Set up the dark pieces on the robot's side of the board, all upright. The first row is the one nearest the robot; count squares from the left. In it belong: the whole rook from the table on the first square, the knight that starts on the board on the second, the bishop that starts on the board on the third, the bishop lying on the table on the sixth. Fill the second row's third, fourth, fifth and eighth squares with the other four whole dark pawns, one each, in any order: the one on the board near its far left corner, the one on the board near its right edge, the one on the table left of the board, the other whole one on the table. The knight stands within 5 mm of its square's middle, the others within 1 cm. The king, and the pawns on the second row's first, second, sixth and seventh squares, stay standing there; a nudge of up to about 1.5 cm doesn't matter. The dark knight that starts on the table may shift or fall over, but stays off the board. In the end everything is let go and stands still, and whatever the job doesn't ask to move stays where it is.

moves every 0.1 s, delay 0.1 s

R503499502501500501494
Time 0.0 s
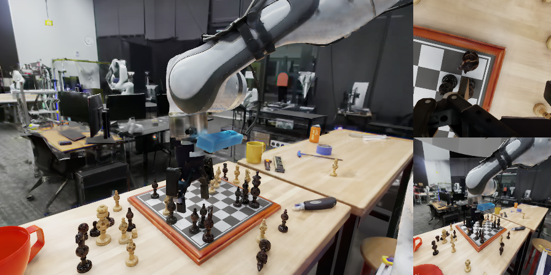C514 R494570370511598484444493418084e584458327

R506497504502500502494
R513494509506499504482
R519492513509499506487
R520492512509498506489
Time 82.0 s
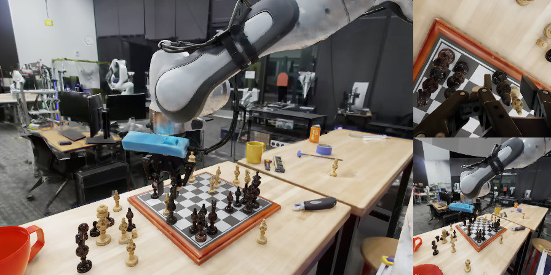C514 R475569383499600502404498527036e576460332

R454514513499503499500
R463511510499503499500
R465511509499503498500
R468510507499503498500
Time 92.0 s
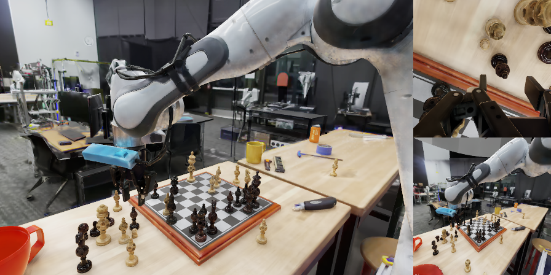C514 R450580392499600500407499538046e555472351

R495500502
R499500502
hold
R502499500
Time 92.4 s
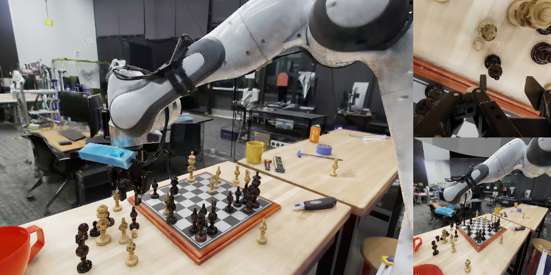C514 R448580393499600500407499538046e554472351

R503499499
R503499498
R503499498
R503499499
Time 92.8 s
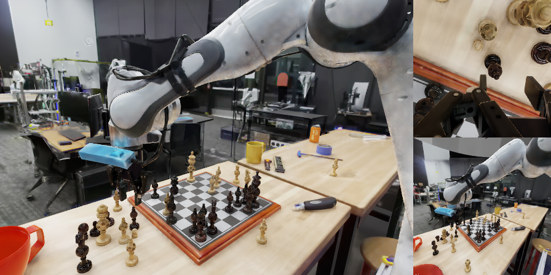C514 R449580393499600500407499538046e554473352

R502499500
R502498500
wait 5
R503502499500501499500
R506506499
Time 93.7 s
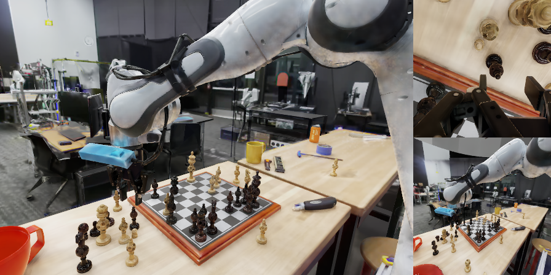C514 R449580393500600500407500538046e554473352

R506516498
R506526498
R505531498
R501532499
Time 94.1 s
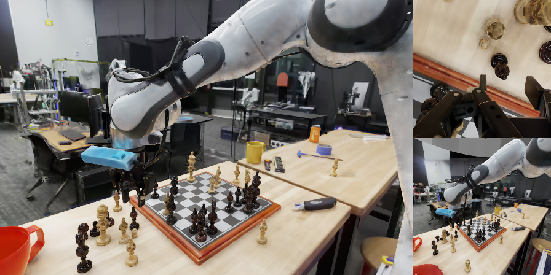C514 R452583392503600499408503538046e553473352

R498527499
R496521500
R495515500
R495510500501501503500
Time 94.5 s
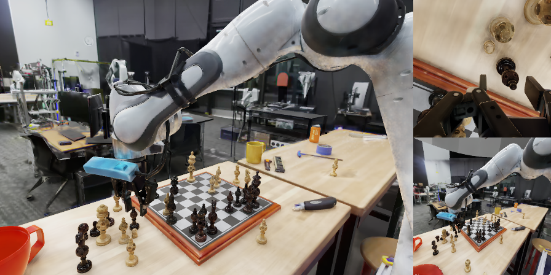C514 R452588392503600499408503538046e552474353

R495508500501501503500
R495508500501500503500
R495508500501500503500
R496508500
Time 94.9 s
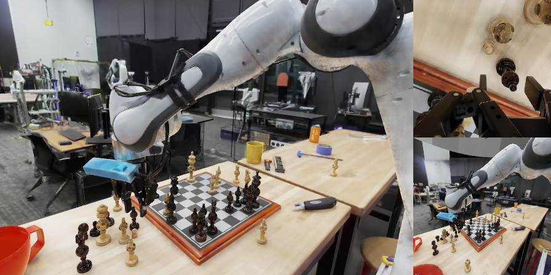C514 R452589392503600499408503539046e552474353

R497507500500500502460
R498505499500500501460
R499502500500500501460
R499500500500500501466
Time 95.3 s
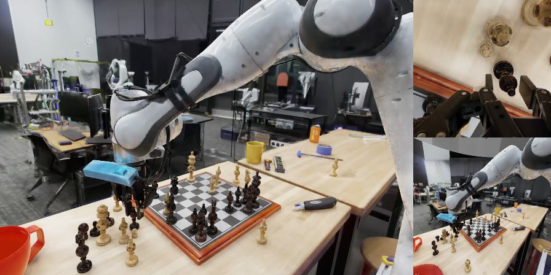C514 R451591392501600499408501539024e552475353

R500499500500500500476
R501499500500500500480
R501499500500500500480
R501499500500500500480
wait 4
R501495500
R501491500
R501479500
R501467500
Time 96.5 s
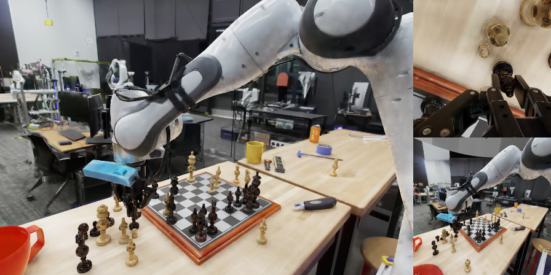C514 R450590393500600500408500539020e552474353

R502450499
R503436497
R506425497
R508420496497499498490
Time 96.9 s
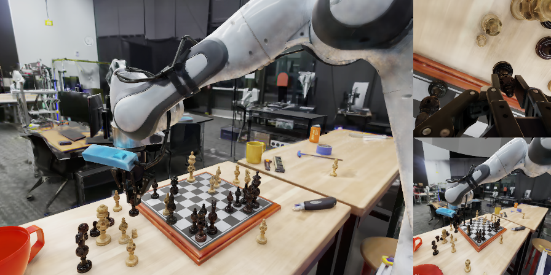C514 R451578394499600502408498540020e556471350

R524428498496498498490
R539437501496498499490
R549459504496498499490
R555477505496497499490
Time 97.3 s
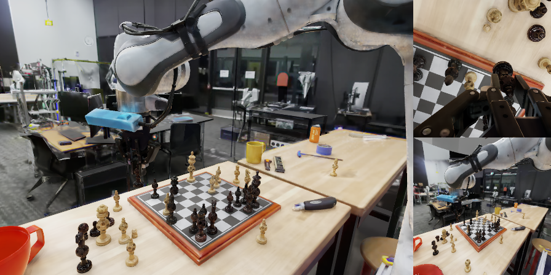C514 R457555396499600503409498541020e564465343

R558490503496497498490
R544497498496497498490
R543501497497497499490
R544504497497497500490
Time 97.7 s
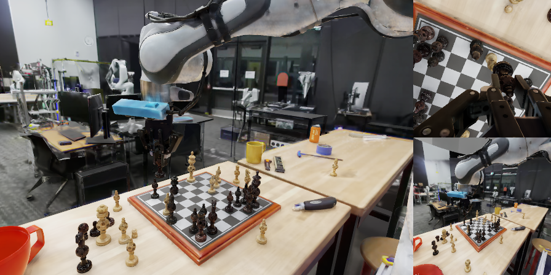C514 R471553399501600502409500541020e572461338

R548506500497497500490
R537504500498497501490
R537505501498497502490
R537508501499497503490
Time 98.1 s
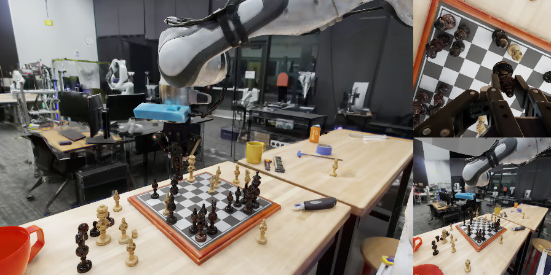C514 R483555400503600501409502541020e578459334

R542511503499497503490
R533508501499497502490
R534511501499497502490
R533514501499497502490
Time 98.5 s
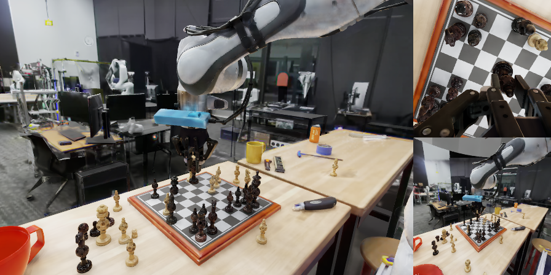C514 R494559402503600501409502541020e583458330

R536517502498497502490
R537523504498497502490
R536527504499498503490
R527523502499498503490
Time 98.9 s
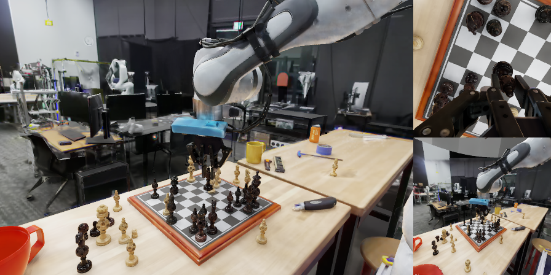C514 R504565403503600500409502541020e586458328

R522525501499497503490
R516524500499497502490
R512521500499497502490
R508520501499497502490
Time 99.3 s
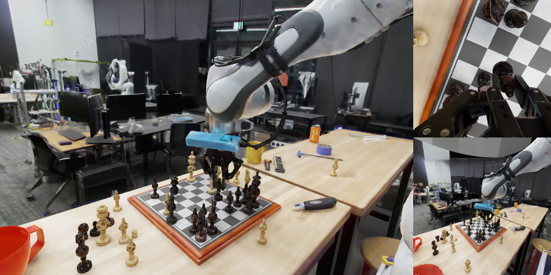C514 R511573404502600500409502541020e587458327

R505518502499497502490
R502516503499497502490
R500514503
R499512504
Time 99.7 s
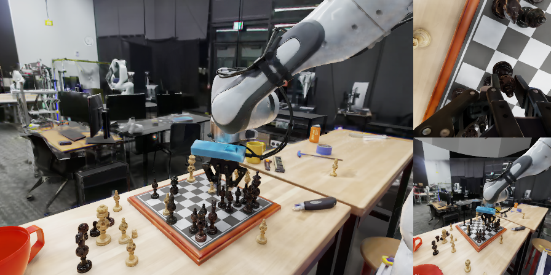C514 R514579404502600501409501541020e587458328

R498511504
R498511504
R498510504
R497510504
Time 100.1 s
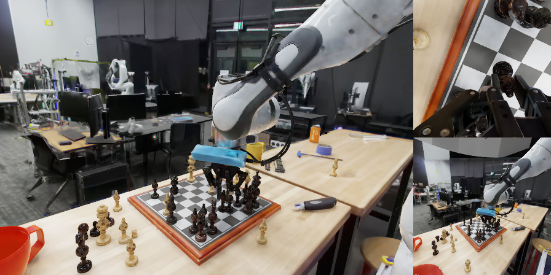C514 R514582403501600500409501541020e586458329

R497509504
R497506505
R497504505
R497502505
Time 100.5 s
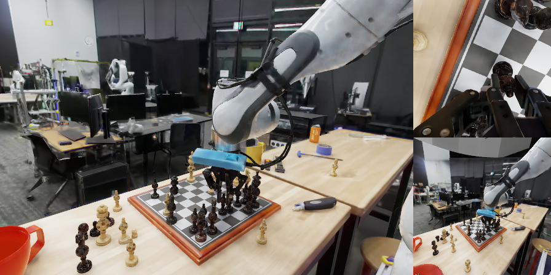C514 R514584403501600500409501541020e585458330

R497501505
R497501504
R497501504
R496500503
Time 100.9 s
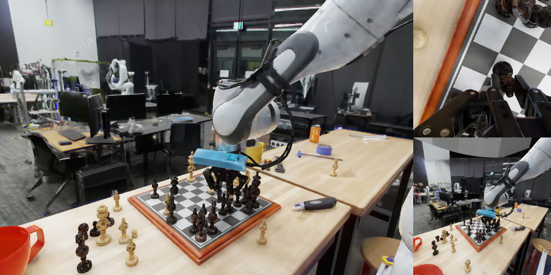C514 R515584404501600500408501539020e585458331

R496500502
R496499501
R496499500
R498499500
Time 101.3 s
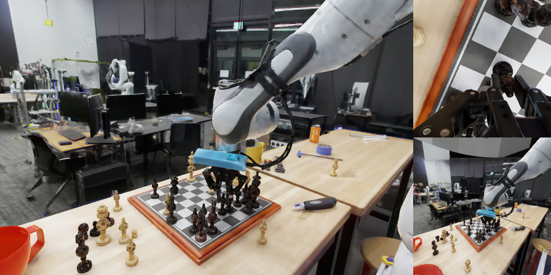C514 R514584405500600500408500538020e584458331

hold
hold
hold
hold
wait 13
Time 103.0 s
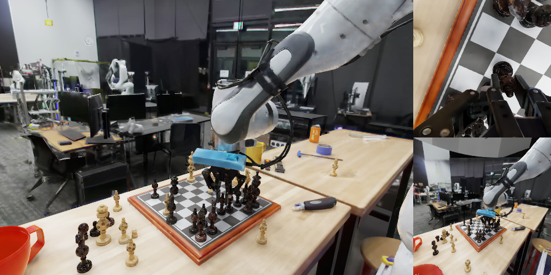C514 R514584405500600499408501538020e584458331

R500502500
R500504501
R500504500
R500504501
R500504501500501500527
R500503501501501500527
R500503501501501500527
R500503501501501500519
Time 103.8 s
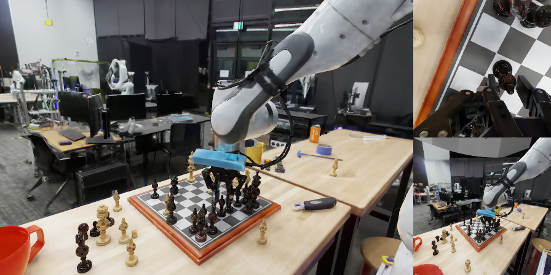C514 R514585404500600499408501538037e584458332

R500503501501501500509
R500503501
R500502501
hold
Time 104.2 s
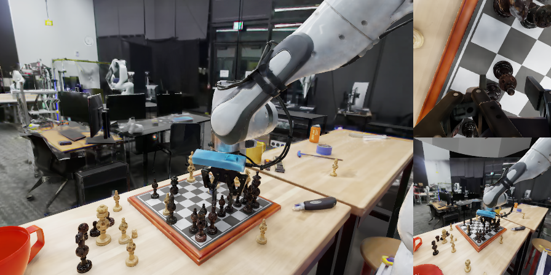C514 R514585404501600499408501539046e584458332

hold
hold
hold
hold
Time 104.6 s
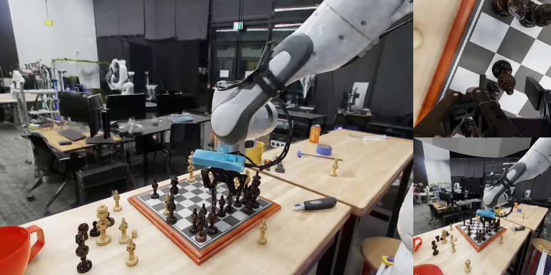C514 R514585405500600500408501539046e584458332

R501497500
R500492500
R498480501
R496468502
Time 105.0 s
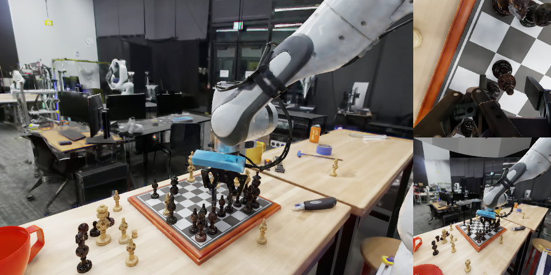C514 R514585405500600500408500539046e584458332

R486454506
R477444508
R467449511
R461460513497500498500
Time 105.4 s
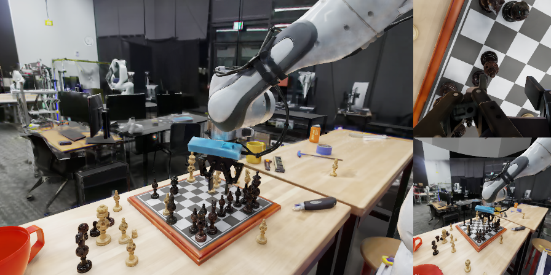C514 R508573408499600502408498539046e585458330

R458471514497500498500
R455484516496499498500
R452493518496499497500
R450498519496500497500
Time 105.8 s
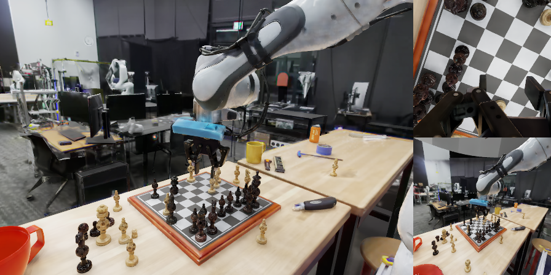C514 R496565412498600503408497539046e580459334

R449501519496500497500
R449502519496500497500
R452502518496500497500
R452504518496500497500
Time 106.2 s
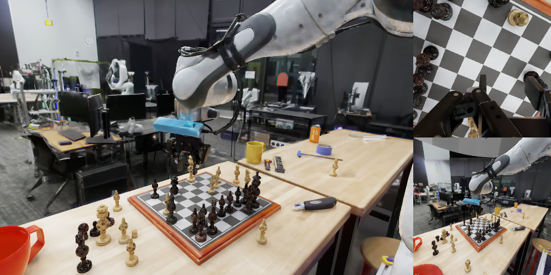C514 R483567418498600502408497539046e572463344

R452505519497500497500
R461504515497500497500
R463505514497500497500
R466505512497500497500
